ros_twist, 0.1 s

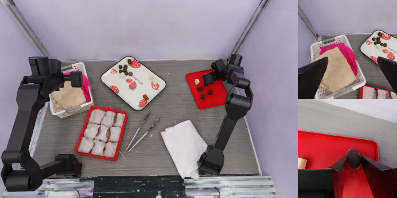R 531 -436 32, 59 20 -78, 36 -93 4, 23. L 354 309 284, 76 2 -65, 0 -100 -3, 86. Camera -115 -48 920, 48 0 -88, -1 -100 0

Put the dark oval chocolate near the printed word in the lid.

right_twist: {linear: {x: 0.006, y: 0.004, z: -0.040}, angular: {x: 0.00, y: 0.00, z: 0.00}}
right_gripper: {position: 0.017}
left_twist: {linear: {x: 0.000, y: 0.000, z: 0.000}, angular: {x: 0.00, y: 0.00, z: 0.00}}
left_gripper: {position: 0.086}
